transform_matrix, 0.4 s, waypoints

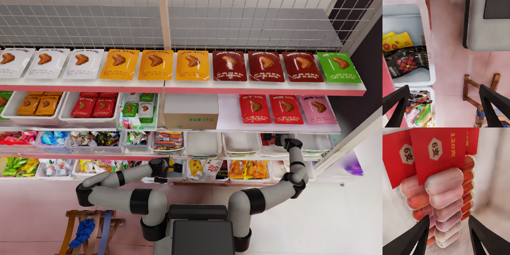R 557 -490 295, 55 -2 -83, 83 -3 55, 50. L 297 180 294, -2 -1 -100, -100 0 2, 90. Camera -156 21 1486, 54 1 -84, 3 -100 1
right matrix: 0.037 0.832 0.554 0.557 0.999 -0.032 -0.019 -0.490 0.002 0.554 -0.832 0.295; gripper: 0.050
left matrix: 0.001 -1.000 -0.023 0.297 -1.000 0.000 -0.009 0.180 0.009 0.023 -1.000 0.294; gripper: 0.090

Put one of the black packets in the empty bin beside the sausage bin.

right matrix: -0.013 0.741 0.672 0.512 1.000 0.003 0.016 -0.485 0.010 0.672 -0.740 0.346; gripper: 0.051
left matrix: -0.440 -0.896 0.058 0.312 -0.897 0.442 0.024 0.194 -0.047 -0.041 -0.998 0.252; gripper: 0.089
